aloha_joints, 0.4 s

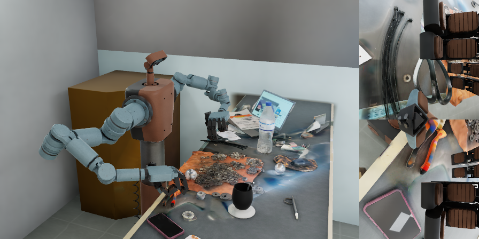R joints 141 21 2 109 -138 -45 29, 293 -476 63, 3 1 -100, -99 -14 -3, 68, tips -73 -65 114, -90 -144 119, -67 -157 116, -14 -82 62, 5 -92 52. L joints -147 -38 -30 112 36 36 81, 313 152 69, 8 -2 -100, 39 -92 5, 53, tips -69 74 106, -84 144 115, -58 150 113, -12 83 61, 8 92 54. Torso joints 256. Base. Head -6 49. Camera 764 -1671 850, -32 88 -34, 94 34 0
[-2.563, -0.671, -0.517, 1.948, 0.620, 0.633, 1.415, 0.36, -0.069, 0.074, 0.106, -0.084, 0.144, 0.115, -0.058, 0.150, 0.113, -0.012, 0.083, 0.061, 0.008, 0.092, 0.054, 2.467, 0.361, 0.037, 1.907, -2.417, -0.790, 0.507, 0.47, -0.073, -0.065, 0.114, -0.090, -0.144, 0.119, -0.067, -0.157, 0.116, -0.014, -0.082, 0.062, 0.005, -0.092, 0.052, 0.256, 0.000, 0.000, 0.000, -0.098, 0.850]

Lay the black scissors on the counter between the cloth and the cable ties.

[-2.631, -0.697, -0.428, 1.955, 0.635, 0.585, 1.418, 0.31, -0.069, 0.074, 0.106, -0.084, 0.143, 0.115, -0.058, 0.150, 0.113, -0.012, 0.082, 0.061, 0.008, 0.092, 0.054, 2.467, 0.361, 0.037, 1.907, -2.417, -0.790, 0.507, 0.49, -0.073, -0.065, 0.114, -0.090, -0.143, 0.119, -0.067, -0.156, 0.116, -0.014, -0.082, 0.062, 0.005, -0.092, 0.053, 0.256, 0.000, 0.000, 0.000, -0.100, 0.848]
